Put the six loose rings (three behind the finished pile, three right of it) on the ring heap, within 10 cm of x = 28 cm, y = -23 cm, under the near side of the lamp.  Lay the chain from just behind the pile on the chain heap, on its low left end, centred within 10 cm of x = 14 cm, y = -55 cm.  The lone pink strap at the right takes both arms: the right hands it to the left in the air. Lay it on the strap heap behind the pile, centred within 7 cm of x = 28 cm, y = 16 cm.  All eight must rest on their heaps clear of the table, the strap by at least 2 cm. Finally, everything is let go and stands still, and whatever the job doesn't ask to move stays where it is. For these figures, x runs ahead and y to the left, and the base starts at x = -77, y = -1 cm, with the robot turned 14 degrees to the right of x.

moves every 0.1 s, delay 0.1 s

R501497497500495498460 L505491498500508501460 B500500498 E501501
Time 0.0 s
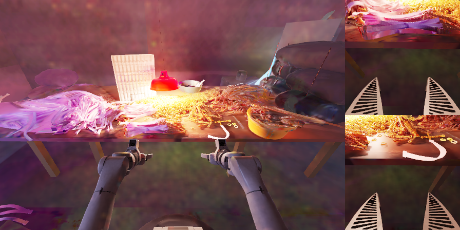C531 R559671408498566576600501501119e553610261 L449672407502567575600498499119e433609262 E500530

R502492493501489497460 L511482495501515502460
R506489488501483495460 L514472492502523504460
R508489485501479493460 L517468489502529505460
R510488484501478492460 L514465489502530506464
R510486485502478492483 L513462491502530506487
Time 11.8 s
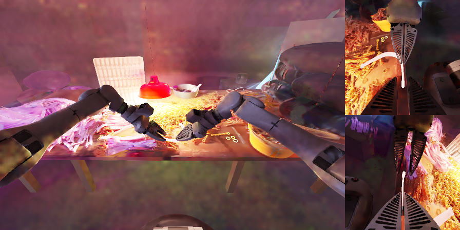C530 R505622393435572522498469595003e595577297 L491621393569572509494519402029e402549305 E500530

L501500505501499500471
L498498505501499500490
hold
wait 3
R500500500500500500527
R501500500500500500527
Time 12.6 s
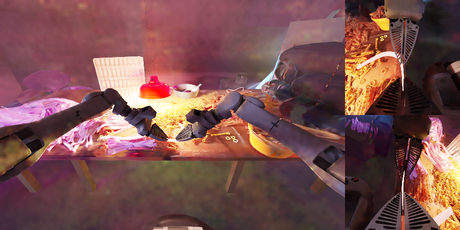C530 R505622393435572522498469595009e596577297 L492623394569572510494519402004e402547306 E500530

R513486496500500500520
R524472491 Le499490503
R511478481497501499515e523483497 L484493499e492485498
R494493473494503497515e515486501 L467482502
R477503475493505496509 L449484494500494500497
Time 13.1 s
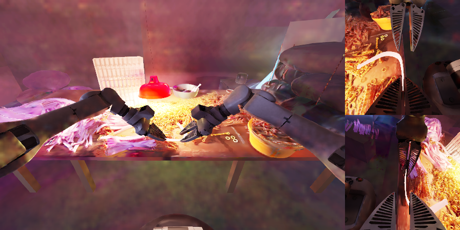C530 R509616387436574521499472596038e600574297 L488621394569572510495519402004e400544304 E500530

R464512475492505496500 L437487487499488500497
R455518472492504496500 L430495479498483501497
R453516474492505496500 L428500475498480501497
R453515474492505496500e467502518 L428503472498479501497
R453515474492504497500e464502517 L428504471497480501497
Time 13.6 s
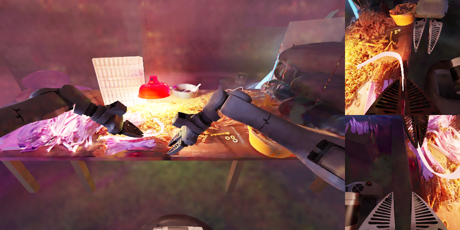C530 R491626373446583515508488599043e589575302 L454612388564570531523521405004e383535281 E500530

R454514474492504497500 L427504471497480501497
R454516472491505496500 L427502473498479501497
R459514475492504497500 L423515461495476500497e492528427
R465510481494503498500 L408519452493471499497e492546416
R480505489497501499500 L397519449493469499497e493549413
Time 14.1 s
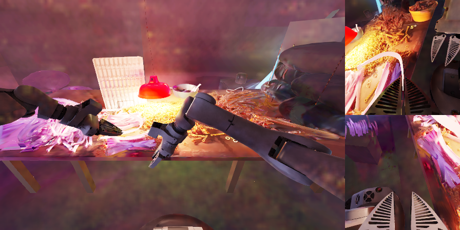C530 R473633363451587508516500599043e572577307 L436605385557569545540524412004e378530262 E500530

R491500494 L388518446492467499497e494546412
R498499499 L397520451492471500497e496534425
L418522457492478500497e498521443
L453526465492487500497e500511466
L491524480494497499497
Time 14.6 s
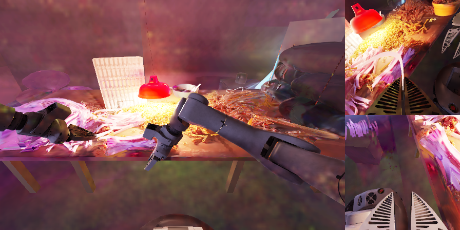C530 R470634361452587507516501599043e568577307 L407605375543570557563522426004e376542243 E500530

L506511494
L505506498
L504505498
L504505498
L503503499
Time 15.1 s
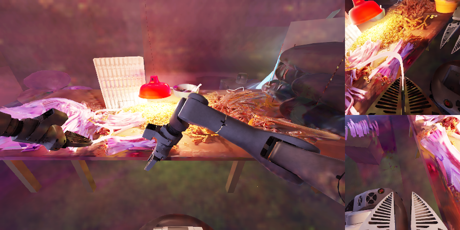C530 R470634361452587507516501599043e568577307 L406609372542572555564519426004e376543240 E500530

L502502500
hold
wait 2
B505501500
B509503500
B513506500
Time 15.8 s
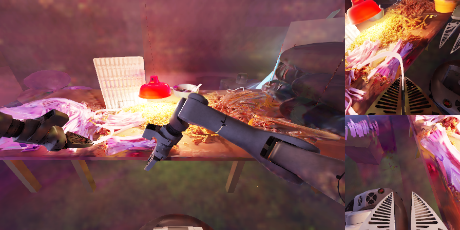C530 R470634361452587507516501599043e568577308 L407610372543572554564518425004e376543241 E500530

B516509500
B518511500
B519513500
B519514500
B519514500
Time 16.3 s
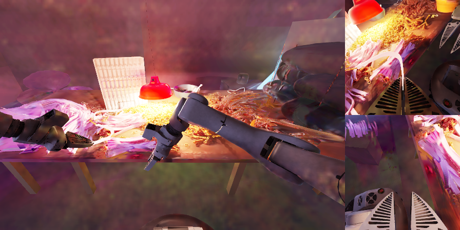C530 R470633361452587507517501599043e568576306 L407609372543572554564518425004e376542241 E500530

B519514500
B518514500
B518514500
B518514500
B518514500
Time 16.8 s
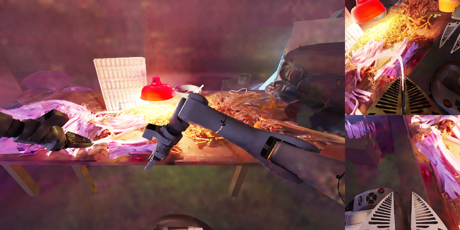C530 R468635360452587506515501599043e567578307 L405611370542572555565518426004e376544238 E500530

B518514500
B519514500
B519513500
B519513500
B519513500
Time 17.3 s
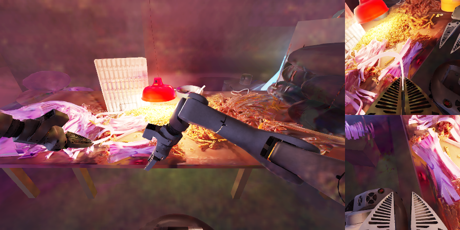C530 R470629362452587507516501599043e567572308 L406605373543572554564518425004e376538241 E500530

B518514500
B518514500
B518514500
B518514500
B518514500
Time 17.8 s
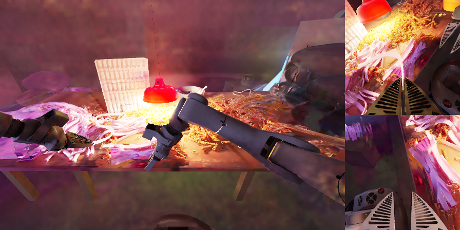C530 R472632363452587507516501599043e569575309 L408608373543572554564518425004e378541242 E500530

B518514500
B518514500
B519514500
B519514500
B519514500
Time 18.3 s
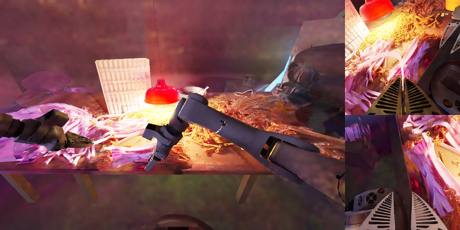C530 R470631362452587507517501599043e568575308 L407607373543572554564518425004e376540242 E500530

B519514500
B518513500
B518513500
B518513500
B518514500
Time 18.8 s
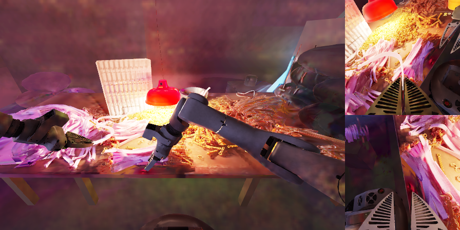C530 R470632362452587506515501599043e568575309 L407607372542572555564518426004e377540241 E500530

B518514500
B519514500
B519514500
B519514500
B519514500
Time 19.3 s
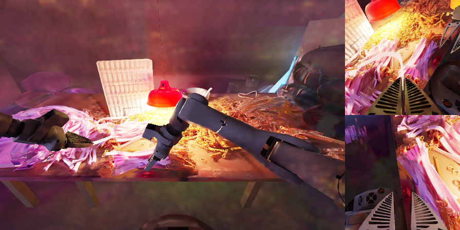C530 R471633362452587507516501599043e569577309 L408609373543572555564518426004e378542241 E500530

B518514500
B518514500
B518514500
B518514500
B518514500
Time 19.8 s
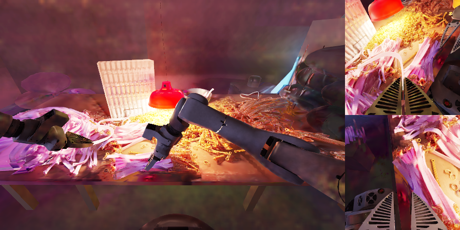C530 R470633364452587508518501598043e567576308 L407609375544572554563518424004e374542244 E500530

B518514500
B519513500
B519513500
B519513500
B519514500
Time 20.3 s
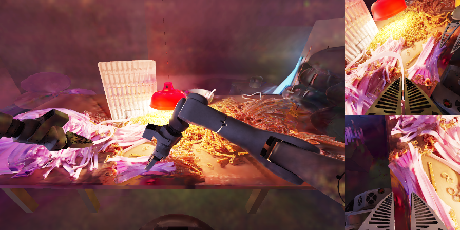C530 R468635359452587506515501599043e566578306 L404611369542572555565518426004e376544237 E500530

B518514500
B518514500
B518514500
B518514500
B518514500
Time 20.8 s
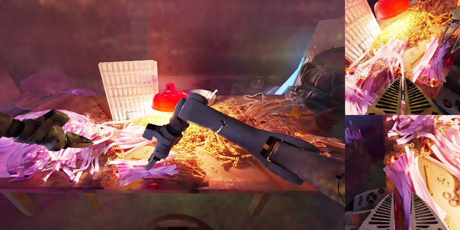C529 R467634363452587507516501599043e565577309 L404610374543572554564518425004e373543243 E500530

B519514500
B519514500
B519514500
B519514500
B518514500
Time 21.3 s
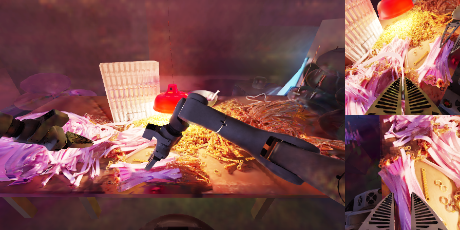C531 R472633362452587506515501599043e570576309 L409609372542572555565518426004e380542240 E500530

B518514500
B518513500
B518513500
B518513500
B518514500
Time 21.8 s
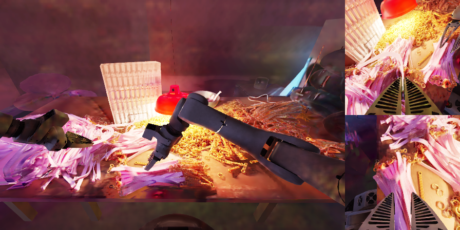C530 R474633363452587506515501599043e572576310 L411608373542572555565518426004e381541242 E500530

B518514500
B518514500
B519514500
B519514500
B519514500
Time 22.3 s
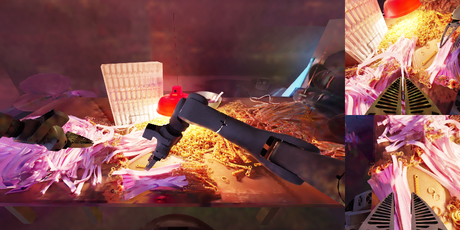C530 R470634362452587507516501599043e568577308 L407610372543572554564518425004e377543241 E500530

B519514500
B518514500
B518514500
B518514500
B518513500
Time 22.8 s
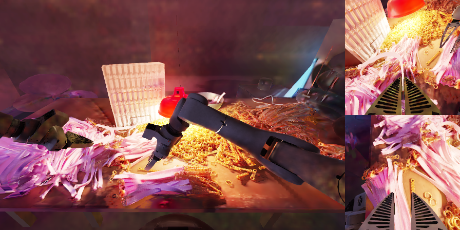C529 R470629363452587507516501599043e568572309 L407604374543572554564518425004e377537242 E500530

B518513500
B519513500
B519514500
B519514500
B519514500
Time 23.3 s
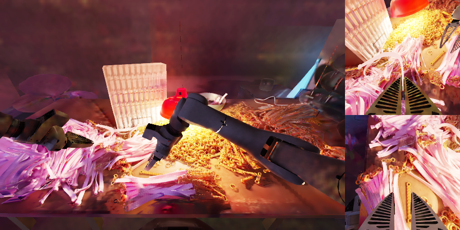C530 R471632361452587507516501599043e569576308 L408608372543572555564518426004e378541240 E500530

B518514500
B514511500
B510508500
B506505500
B503504500
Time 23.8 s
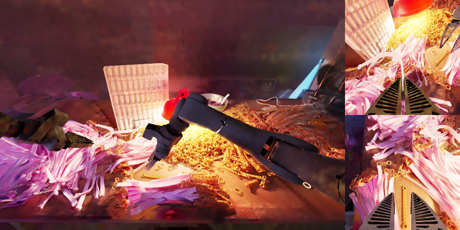C529 R470633363452587507516501599043e568577309 L407609374543572554564518425004e377542243 E500530

hold
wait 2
R496511504501500506493
R492521508502499511493
R497530503501500508495
R502531500
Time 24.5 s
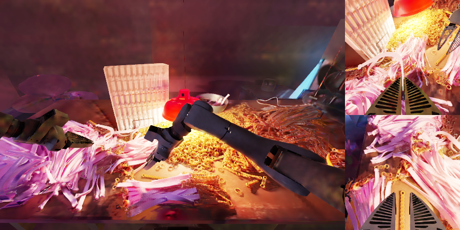C531 R468636363444583508514500599036e571580304 L407608371542572555565518426004e378541240 E500530

R502526499
R502523500
R501521499
R501519499
R500516500500499500495
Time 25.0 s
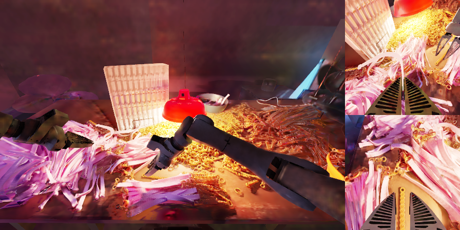C531 R468648363443582508515501599036e572585298 L407608371542572555565518426004e378541240 E500530

R500513499500499500495
R500510499500500500495
R500509499
R499507499500500500495
R499506499
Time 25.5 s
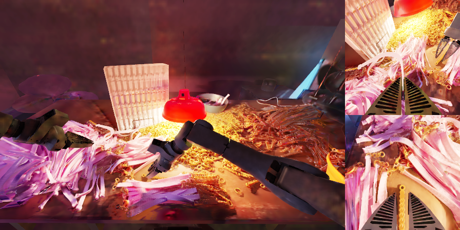C531 R468652364443582508515501599028e572587297 L407608371542572555565518426004e378541240 E500530

R499506499500500500473
R500506499500500500475
R500504499500500500492
R501504499500500499492
R501504499499500499492
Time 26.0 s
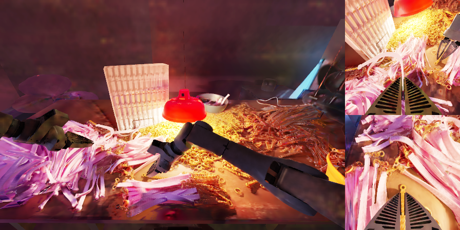C531 R468653364443582508515500599009e571587297 L407608371542572555565518426004e378541240 E500530

R501503499
R502504498
R502504498
R502504498
R502504498
R502489498
R502474498
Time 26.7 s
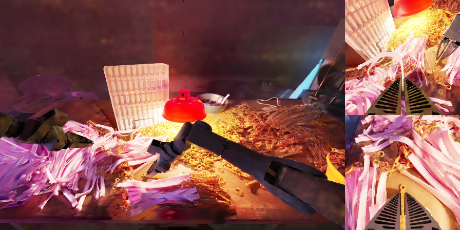C531 R468652363444582508515501599009e572586298 L407608371542572555565518426004e378541240 E500530

R510455501
R519444505501501501492
R542456509501504500492
R561472510500505499492
R573487510500506499492
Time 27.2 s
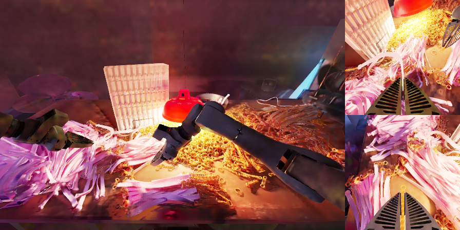C531 R478632365443582509517500599009e580581301 L407608371542572555565518426004e378541240 E500530

R577494509500506499492
R576498507499505499492
R576497507499506500492
R575497509499508500492
R576500508499509499492e540483474
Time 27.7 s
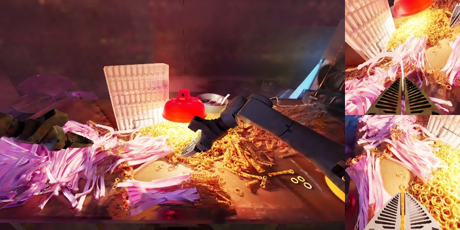C531 R515626371444581516528500596009e603576292 L407608371542572555565518426004e378541240 E500530

R574501511499512499492e535484474 L510503501500497500497
R577500517500516499492 L520506503500494500497
R574502517499520499492 L533511502500491499497e503520497
R573505517498522499492 L539513503500489499497e504525500
R572507517498524499492 L542510504500489499497
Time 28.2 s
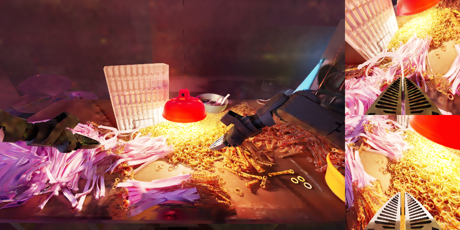C531 R554623382452581532555500583009e617570281 L418612373535572560573519434004e379548240 E500530

R572507519498525500492 L541509505500489500497
R570509519497525500492 L540508506501489500497
R567508522498525500492 L540506507501489500497
R559508530499524501492 L536511507501491499497
R555510536499523501492 L532514508502493499497
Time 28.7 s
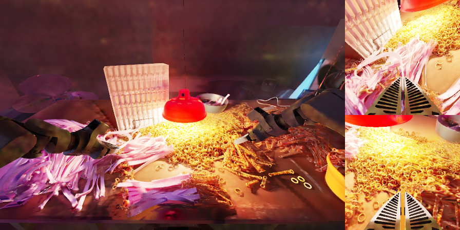C531 R586625394468582548584500555009e616571279 L435620375524573565583519448004e383562247 E500530

R549510544500521501492e482499531 L524522506501496499497e510517509
R544511549500520501492e479495537 L517526505e503504504
R532519542501513501492 L505521504
R520527533502507500492 L500515501
R510526517501503500492 L497510501
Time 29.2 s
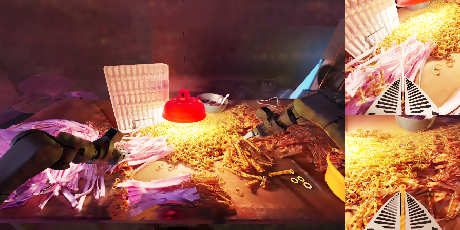C531 R608634413484583554596501527009e608572291 L445630377522572566586518452004e387570251 E500530

R502516507 L498509500e495491499
R500507503500500500522 L497506501500500500523e493488500
R500505501500500500522 L498504499500500500523
R500501501500500500518 L499503499500500500518
R497500500 L501502499
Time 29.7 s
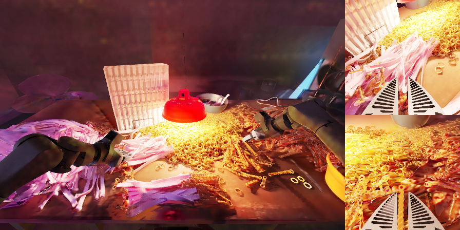C531 R611641416486582555597501524026e605573293 L444633378521571567586519453023e386567251 E500530

R497500500
R497501500 L500502499
R497501500 L500502499
R497501500
R497500500
R497500500
R496488494499497499500 L498491494
R494476488498494498500 L496481488
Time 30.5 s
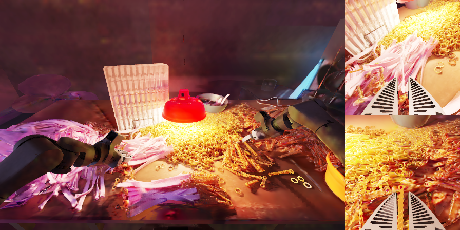C531 R610639416486583554597500525028e607572292 L443632377521571567586519453025e385565252 E500530

R487466476495488496516 L504474480496506504519
R484462467493484493516 L512472476492511507519e487465524
R482468461493479490508 L521478492490518513511e489446559
R476479457492476488500 L527490505488523517500
R473488456491474487500 L528489516487525519500e512418603
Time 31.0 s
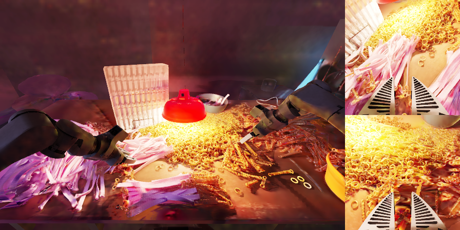C531 R598629399480590538585497553043e615563290 L453627367526582552574518435043e383555261 E500530

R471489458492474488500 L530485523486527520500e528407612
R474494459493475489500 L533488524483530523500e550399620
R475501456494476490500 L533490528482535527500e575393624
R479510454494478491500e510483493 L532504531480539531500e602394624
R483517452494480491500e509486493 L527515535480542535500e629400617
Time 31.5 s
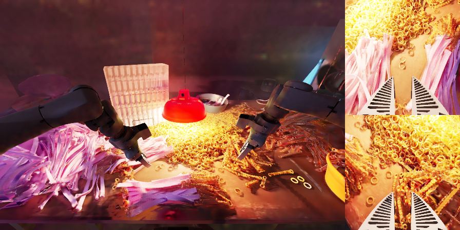C531 R582632372486598513552496585043e622553288 L472633366528593525548509413043e393537294 E500530

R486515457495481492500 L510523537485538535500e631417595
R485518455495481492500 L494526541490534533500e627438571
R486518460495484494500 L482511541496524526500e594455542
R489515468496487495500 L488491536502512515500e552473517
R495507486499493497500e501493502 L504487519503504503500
